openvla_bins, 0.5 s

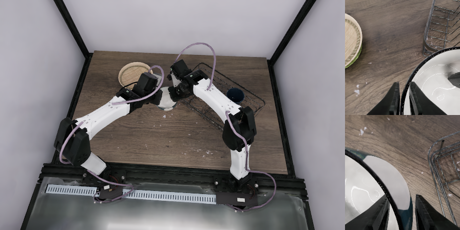R 11 -90 982, -31 18 93, 87 -33 36, 27. L -72 -105 971, 32 -22 92, 91 33 -23, 10. Camera 990, -1 -46 -89

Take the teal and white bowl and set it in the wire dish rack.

128 123 126 128 129 129 0 130 129 127 128 129 127 0
